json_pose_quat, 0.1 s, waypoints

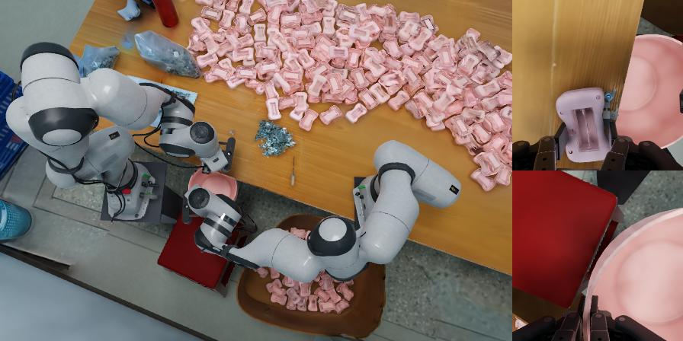R -95 162 -106, 0 0 -100, 100 6 0, 9. L 90 174 13, 2 5 -100, -99 10 -1, 49. Camera -248 -21 1293, 24 1 -97, 5 -100 0
{"right": {"position": [-0.095, 0.162, -0.106], "rotation": [0.001, -0.687, -0.726, 0.002], "gripper": 0.009}, "left": {"position": [0.090, 0.174, 0.013], "rotation": [0.025, -0.670, 0.742, 0.013], "gripper": 0.049}}

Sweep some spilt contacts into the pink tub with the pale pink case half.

{"right": {"rotation": [0.000, -0.688, -0.726, 0.001], "gripper": 0.000}, "left": {"position": [0.079, 0.156, 0.021], "rotation": [-0.002, -0.658, 0.753, 0.001], "gripper": 0.048}}
